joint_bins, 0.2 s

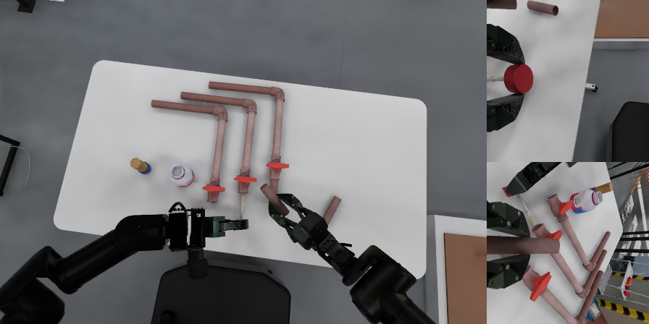R joints -38 -70 68 -119 -57 15 0, 437 -126 112, 53 63 -57, 76 -64 0, 25. L joints -30 36 -55 -102 -56 -30 -48, 360 -35 32, 14 -58 -80, -10 80 -59, 42. Camera 358 -42 964, 20 3 -98, 14 -99 0

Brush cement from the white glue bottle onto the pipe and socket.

128 128 128 128 128 128 128 0 128 128 128 127 128 128 128 0
